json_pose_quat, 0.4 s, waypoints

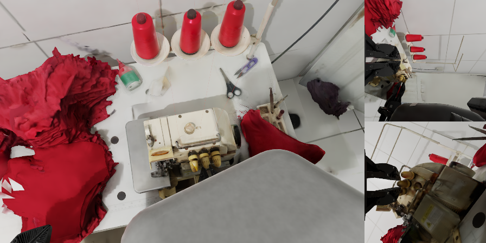R 216 -49 176, 98 16 14, -6 85 -52, 16. L 148 291 324, 64 -76 -9, -77 -64 0, 0. Camera 148 31 856, 29 -6 -95, -19 -98 0
{"right": {"position": [0.216, -0.049, 0.176], "rotation": [0.741, -0.230, 0.613, -0.148], "gripper": 0.016}, "left": {"position": [0.148, 0.291, 0.324], "rotation": [0.285, 0.667, -0.312, 0.613], "gripper": 0.000}}

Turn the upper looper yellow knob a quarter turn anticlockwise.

{"right": {"position": [0.217, -0.050, 0.176], "rotation": [0.711, -0.350, 0.572, -0.210], "gripper": 0.012}, "left": {"position": [0.149, 0.291, 0.324], "rotation": [0.284, 0.667, -0.313, 0.613]}}
